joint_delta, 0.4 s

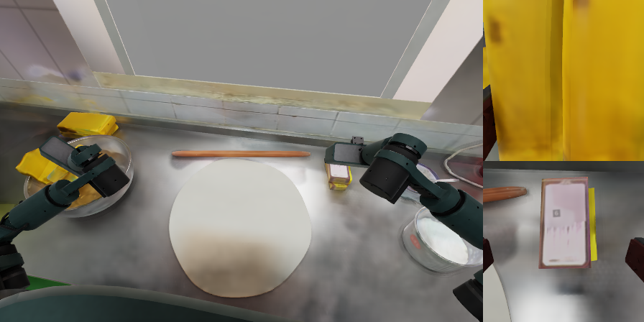R joints 154 -86 29 90 22 -98 -120, 618 -200 145, 57 1 -82, 3 -100 0, 85. L joints -106 -65 135 -127 29 132 -15, 466 563 134, 26 72 -65, -5 -66 -75, 57. Base. Head 10 50. Camera 158 11 648, 63 12 -77, 18 -98 -1

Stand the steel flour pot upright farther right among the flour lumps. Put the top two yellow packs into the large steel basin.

R462506500452469566476501 L504481414485421478506529 B500500500 E500500
